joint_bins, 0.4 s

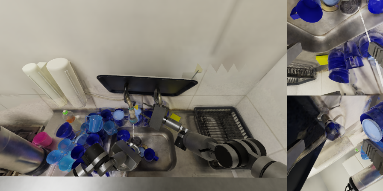R joints 144 -105 -92 17 126 53 -29, 543 0 371, 57 82 -10, -53 27 -80, 67. L joints -88 -96 -46 89 16 -57 -5, 333 50 269, 52 -30 -80, 63 77 12, 78. Torso joints 259. Base. Camera 81 -2 1029, 66 0 -75, 0 -100 0

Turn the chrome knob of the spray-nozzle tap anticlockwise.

137 121 130 128 128 118 132 216 128 128 129 143 127 112 132 254 111 128 128 128
